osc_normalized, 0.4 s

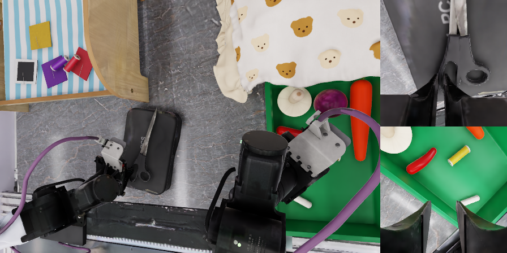R 224 -402 155, 30 -49 -82, -68 -71 18, 37. L 171 19 65, 39 -13 -91, -34 -94 -1, 7. Camera 301 -349 675, -1 29 -96, 1 -96 -29

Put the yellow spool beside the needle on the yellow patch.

[0.014, -0.133, -0.056, 0.067, -0.072, -0.447, 0.14, 0.000, 0.000, 0.000, 0.000, 0.000, 0.000, 1.00]
